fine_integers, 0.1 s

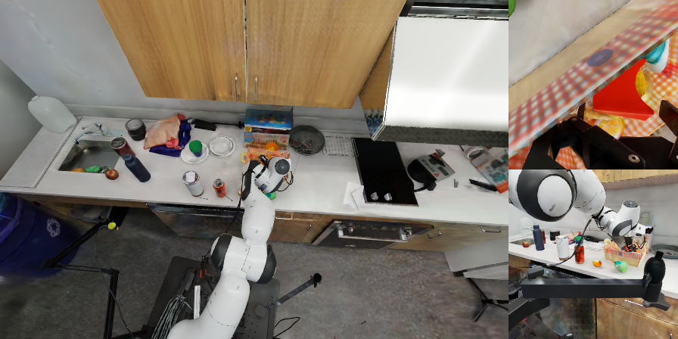R 867 75 273, 47 33 -82, 21 86 46, 88. Camera 188 -96 1340, 49 18 -85, 36 -93 1
86675,7492,27347,4398,26065,5802,8780

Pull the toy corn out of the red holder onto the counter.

87836,7634,26802,4313,25934,5719,8777
